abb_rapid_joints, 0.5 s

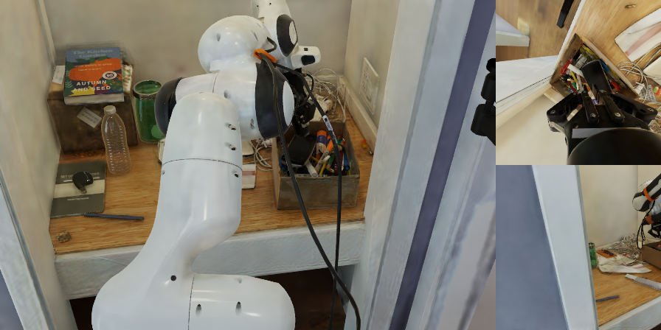R joints -6 53 -14 -59 -8 104 39, 699 -251 162, -20 -26 -94, 74 59 -32, 19. Camera -445 -40 961, 78 -5 -62, -7 -100 0
MoveAbsJ [-6.0,53.2,-14.2,-59.3,-7.6,103.8,38.5], vmax, fine, tool0;
g_MoveTo 19.1;

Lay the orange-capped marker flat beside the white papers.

MoveAbsJ [-9.9,57.2,-12.8,-55.3,-8.8,108.0,25.9], vmax, fine, tool0;
g_MoveTo 19.4;
